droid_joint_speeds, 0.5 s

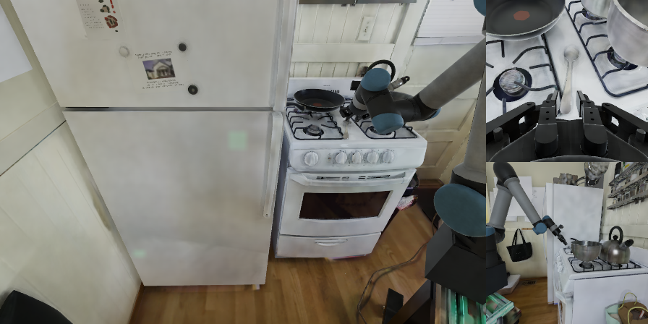R joints -221 -71 131 -185 -109 24, 450 -323 100, 20 -61 -77, -95 -32 1, 25. Camera 316 696 553, 45 -67 -59, -83 -56 0

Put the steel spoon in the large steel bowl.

[0.00, -0.01, 0.00, 0.01, 0.00, 0.01, 0.71]
